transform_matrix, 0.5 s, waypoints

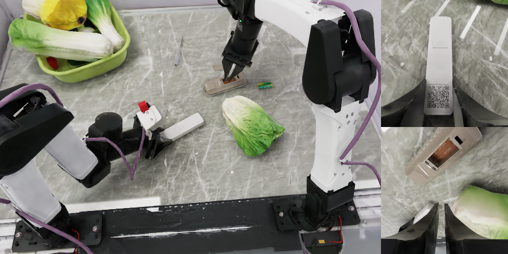R 378 -143 87, 8 7 -99, -49 -87 -10, 11. L 233 48 23, 45 -84 -31, -88 -47 0, 35. Camera -130 9 715, 48 -4 -87, -8 -100 0
right matrix: 0.868 -0.490 0.085 0.378 -0.496 -0.866 0.069 -0.143 0.040 -0.102 -0.994 0.087; gripper: 0.011
left matrix: 0.149 -0.881 0.448 0.233 -0.274 -0.473 -0.837 0.048 0.950 0.002 -0.312 0.023; gripper: 0.035

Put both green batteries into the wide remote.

right matrix: 0.993 0.082 0.089 0.403 0.082 -0.997 0.002 -0.264 0.089 0.005 -0.996 0.078; gripper: 0.066
left matrix: 0.143 -0.892 0.428 0.229 -0.270 -0.451 -0.851 0.044 0.952 0.006 -0.305 0.022; gripper: 0.020
